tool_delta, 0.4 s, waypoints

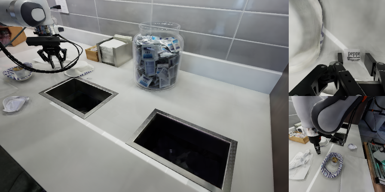R -473 378 771, -2 100 0, -98 -2 -18, 42. Camera 389, 1 60 80, 100 -1 0

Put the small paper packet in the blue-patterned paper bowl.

R500500499500500500475
